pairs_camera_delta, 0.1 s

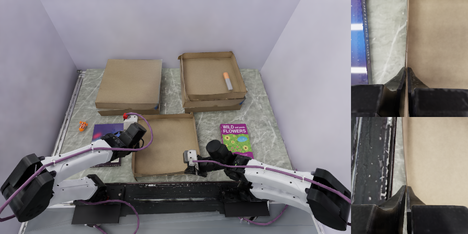R 48 234 792, -87 30 39, -6 -86 51, 2. L -192 127 862, -5 -11 99, 100 -5 5, 2. Camera 858, 2 -52 -86

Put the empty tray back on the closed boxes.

R: position x=+15 y=+14 z=-26 rotation rx=-1.5 ry=+5.1 rz=-0.5 grip=-2 | L: position x=-14 y=+11 z=-40 rotation rx=-1.2 ry=-4.2 rz=+2.0 grip=-2
